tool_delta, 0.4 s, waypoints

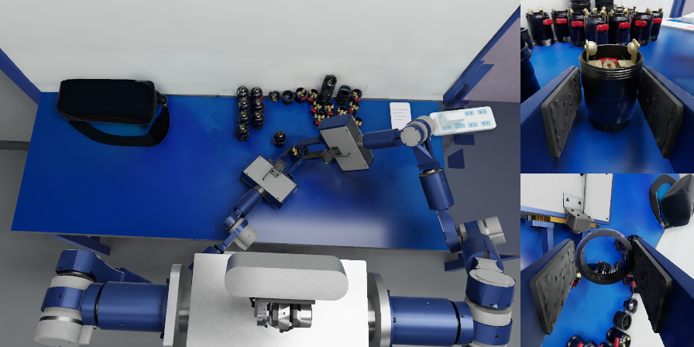R 136 1128 429, -73 67 14, -51 -67 53, 39. L 122 1272 468, 63 23 74, 76 -1 -65, 40. Camera 1297, 1 95 30, 100 -1 0

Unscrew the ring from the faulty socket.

R500500500500500500461 L499500495500500500514
